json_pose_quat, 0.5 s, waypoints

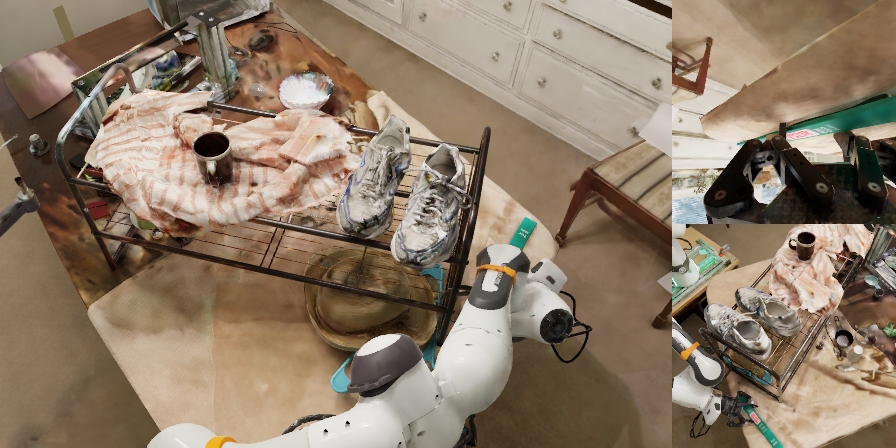R 809 -267 15, 69 37 -63, -46 89 1, 59. Camera -111 -265 1245, 57 26 -78, 42 -91 0
{"arm": {"position": [0.809, -0.267, 0.015], "rotation": [0.417, -0.214, 0.877, 0.107], "gripper": 0.059}}

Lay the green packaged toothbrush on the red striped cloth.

{"arm": {"position": [0.807, -0.265, 0.013], "rotation": [0.414, -0.215, 0.878, 0.112], "gripper": 0.000}}
